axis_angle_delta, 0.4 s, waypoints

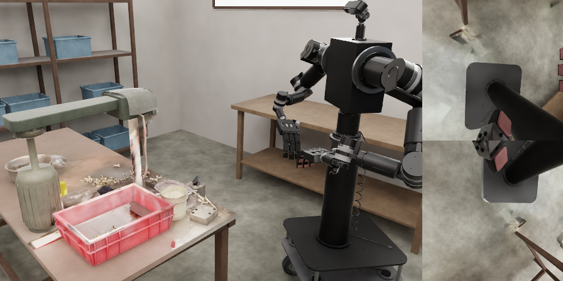R 258 -276 86, -69 44 -58, 71 57 -41, 117, tips -37 84 167, 69 210 227, 66 239 203, 64 257 170. L 232 165 112, -80 -44 -40, -60 62 51, 117, tips -33 -92 163, 54 -218 212, 49 -244 186, 48 -262 154. Base. Camera 1018 1813 924, -11 -93 -34, -99 12 0

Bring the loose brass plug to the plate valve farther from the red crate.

right rotation: 0.67 0.68 0.28 0.1; thumb: 0.0 0.0 0.0; index: 0.1 0.0 0.0; middle: 0.0 0.0 0.0; ring: 0.0 0.0 0.0
left position: 0.0 0.0 0.0; rotation: -0.28 -0.06 -0.96 0.1; thumb: 0.0 0.0 0.0; index: 0.0 0.0 0.0; middle: 0.0 0.0 0.0
base: 1.3 -0.8 0.6
